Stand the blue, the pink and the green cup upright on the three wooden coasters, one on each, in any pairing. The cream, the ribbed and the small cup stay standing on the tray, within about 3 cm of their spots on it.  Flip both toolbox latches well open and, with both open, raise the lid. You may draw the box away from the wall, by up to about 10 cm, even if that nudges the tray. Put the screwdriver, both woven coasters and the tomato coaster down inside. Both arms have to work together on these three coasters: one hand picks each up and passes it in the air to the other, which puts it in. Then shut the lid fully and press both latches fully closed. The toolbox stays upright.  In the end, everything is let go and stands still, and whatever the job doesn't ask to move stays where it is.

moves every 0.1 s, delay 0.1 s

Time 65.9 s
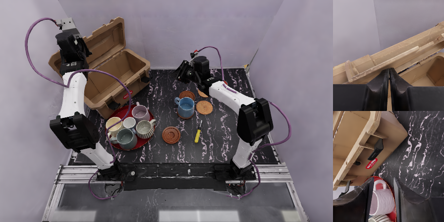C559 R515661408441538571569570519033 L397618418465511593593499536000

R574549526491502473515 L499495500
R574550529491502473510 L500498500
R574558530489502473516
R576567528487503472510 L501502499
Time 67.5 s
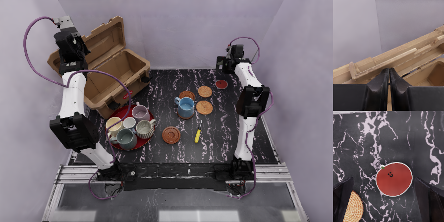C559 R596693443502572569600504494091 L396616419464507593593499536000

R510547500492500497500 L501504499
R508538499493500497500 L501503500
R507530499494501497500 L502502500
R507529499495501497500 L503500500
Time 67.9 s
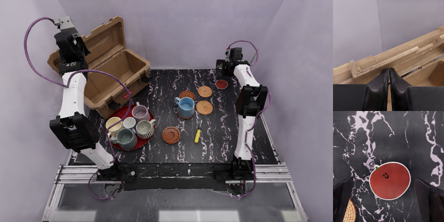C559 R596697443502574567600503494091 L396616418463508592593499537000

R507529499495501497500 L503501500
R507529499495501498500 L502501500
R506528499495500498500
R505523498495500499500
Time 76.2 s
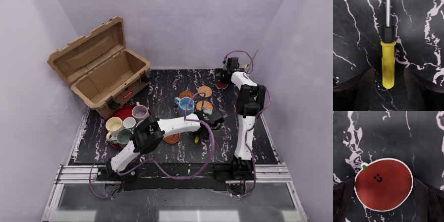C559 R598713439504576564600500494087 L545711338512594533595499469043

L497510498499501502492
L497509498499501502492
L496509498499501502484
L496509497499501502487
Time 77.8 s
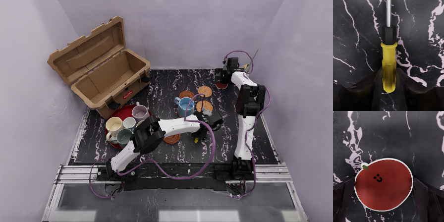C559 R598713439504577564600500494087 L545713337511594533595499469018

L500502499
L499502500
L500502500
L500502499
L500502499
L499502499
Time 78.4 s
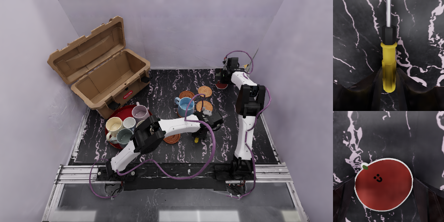C559 R598713439504577564600500494087 L545713337511594533595500469018

L499502499
L499502499
L499502499
L499502499
L499502499
L499502499
L495491498499500502490
L491479496498500504490
L492465497499501503490
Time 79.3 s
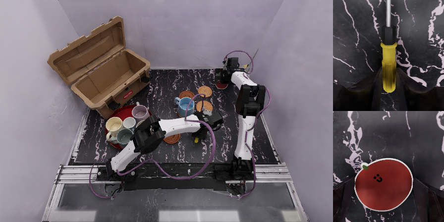C559 R598713439504577564600500494087 L544713337510594532595501468018

L495453500501501500490
L496444504504502495490
L492439506506503493490
L481427506507505490490
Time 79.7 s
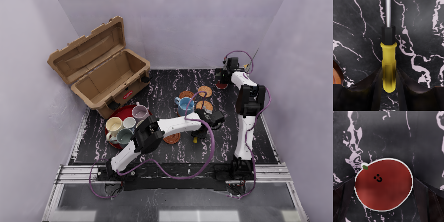C559 R598713439504577564600500494087 L542708336506595529594504467018

L471413506509506488490
L456403504510507487490
L448398506510507487490
L441400505510508488490
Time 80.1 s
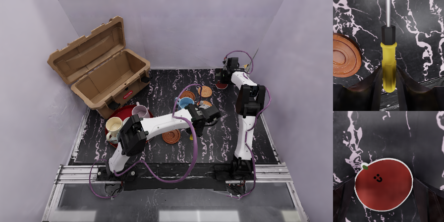C559 R598713439504577564600500494087 L532686334517593533592498460017

L439403503509508489490
L438408500509509491490
L437412498508509491490
L437413500510509492490
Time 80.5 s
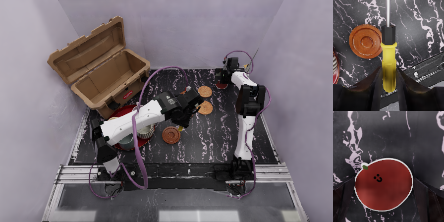C559 R598713439504577564600500494087 L516661335528589537588492453017

L437408503513509490490
L434407508520507489490
L430409511524506490490
L424418513529504492490
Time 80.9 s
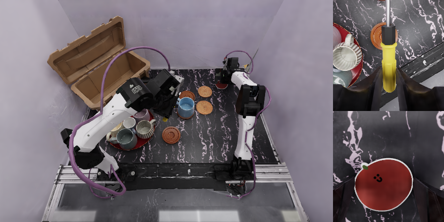C559 R598713439504577564600500494087 L498638338537581545585491447018

L421424516533502494490
L424438516533501496490
L429447515533500498490
L440461518527500500490
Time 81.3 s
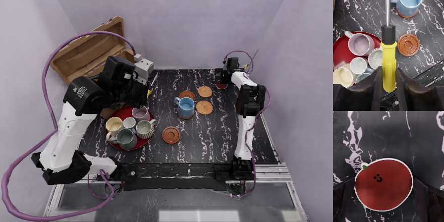C559 R598713439504577564600500494087 L473621342538566565586502449018

L450469523523501501490
L456476531518500502490
L458481535514499502490
L459487537508498504490
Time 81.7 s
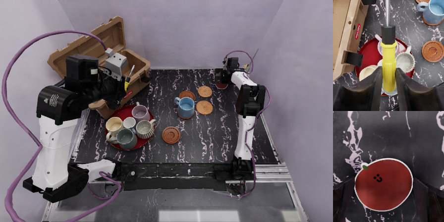C559 R598713439504577564600500494087 L455618349530560574589510456018

L460493540502497505490
L463497545497497506490
L463501546493497506490
L463508550492500505490
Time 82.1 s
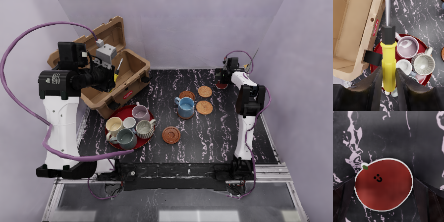C559 R598713439504577564600500494087 L442623365521568570592511461018

L463513553492502505490
L466520554495507503490
L471523553498511501490
L476527546500516499490
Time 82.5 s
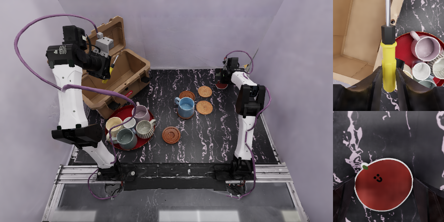C559 R598713439504577564600500494087 L431634384520579558591507459018

L479527541503518497490
L482528537504519496490
L483530535505519496490
L484529536507516498490
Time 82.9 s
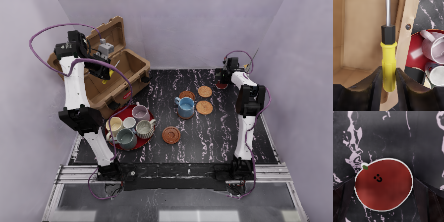C559 R598713439504577564600500494087 L423651395531583547584499446018

L485528536507513500490
L486530532507508504490
L487536528505505507490
L489549521501502510490
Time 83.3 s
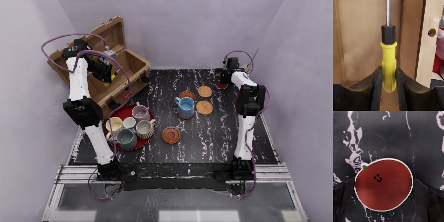C559 R598713439504577564600500494087 L420667403536584540579496438018

L491559518498501514490
L493566516496500515490
L499568517495501515490
L500558516499501511490
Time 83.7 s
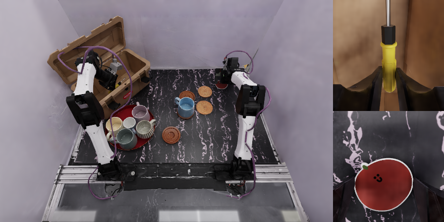C559 R598713439504577564600500494087 L420690403528592528578495437018

L498549515502500508490
L495535512505499505490
L494525513507499504490
L495518510506499503490
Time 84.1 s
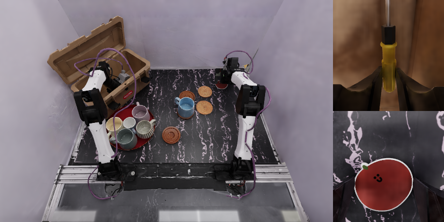C559 R598713439504577564600500494087 L421707403525594522577495436018

L497514506504499502490
L497506506504499502490
L497499506504499502490
L497496507505499502514
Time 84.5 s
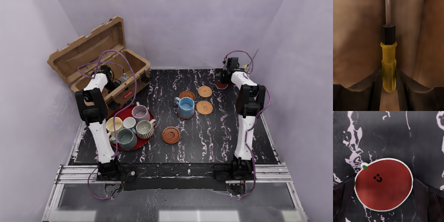C559 R598713439504577564600500494087 L420712403525594523577495436018

L497496506504499502500
L497496505504499502500
L497494505504499502490
L497494505504499502489
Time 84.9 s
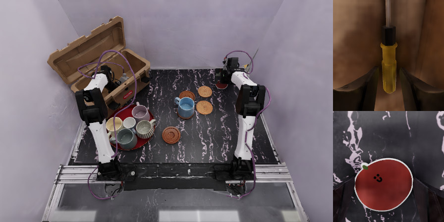C559 R598713439504577564600500494087 L420712403524594523577496436028

L498494504503499501491
L500494502
L501494501
L501494501
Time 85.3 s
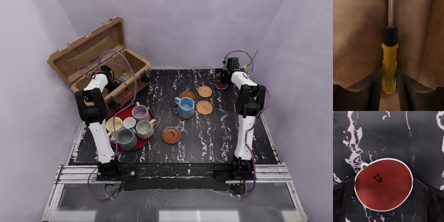C559 R598713439504577564600500494087 L420712404523594525577498437019

L501494501
L501494501501500500515
L501495501501500500515
L501495501501500500512
L500495500
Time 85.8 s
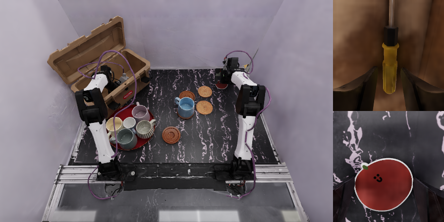C559 R598713439504577564600500494087 L420712404523594525577498437034

L500495500
L501496500
L501498500
hold
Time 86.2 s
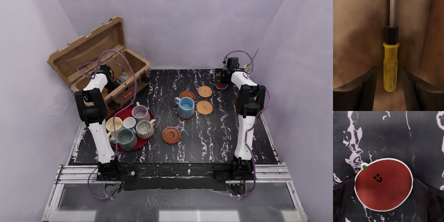C559 R598713439504577564600500494087 L420711405522594527577499437034

hold
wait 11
R500495496498500500500 L501491493497500499500
R499490492496500501500 L502480487494500498500
R499472490496500500500 L503460489496501497500
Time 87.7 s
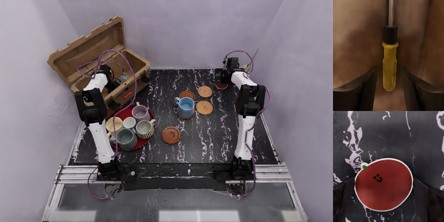C559 R598713439504577564600500494087 L420711403523594524577497437034

R499453489 L503439495500501496500
R498439494503499499500 L503424499507501492500
R497423504510498498500 L504416499511501488500
R491408513519496496500 L502410496514501486500
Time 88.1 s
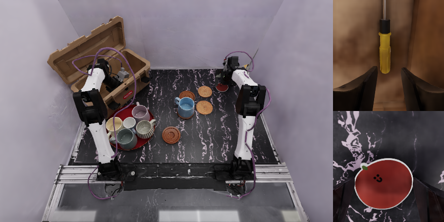C559 R598713432504585553600500494087 L422695403527593526576496436034

R486393517526493494500 L499406496516500484500
R474375517535488491500 L499413497517501486500
R463365513540485489500 L500421499518502488500
R448357510545480487500 L508431497519504491500
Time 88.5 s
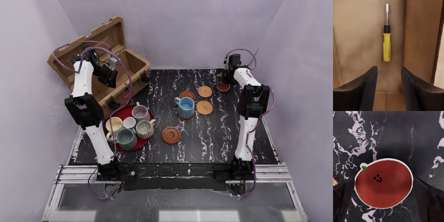C559 R595702428504582557600496499087 L421670404537583541577497436034

R438351510549477486500 L514436497520506492500
R432353504553475485500 L523433494524509493500
R430355499555475484500 L530430494527511494500
R429369492556475485500 L542435490529515493506
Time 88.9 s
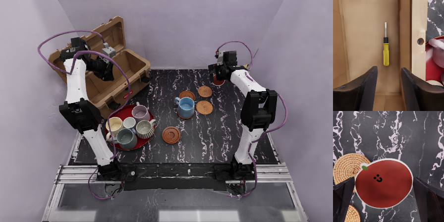C559 R576679423495564577596482520087 L426653401545572553574503433034

R427380489557475486500 L552438489530518492506
R429394485556475488500 L565455484525522491507
R431402482555476489500 L571467482522524490500
R432405479556476490500 L566483481514522490505
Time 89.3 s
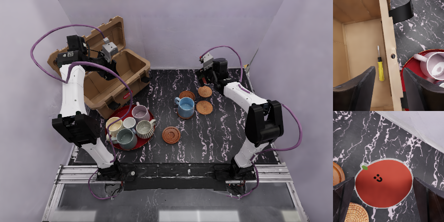C559 R555671415479542589584461538087 L443639393559557558563513423042

R431404475556476492500 L559494481508520491500
R429403471558475493500 L551498483501517493505
R427403467558474494500 L547501482496515494500
R424405462559472494500 L545497485494513495500
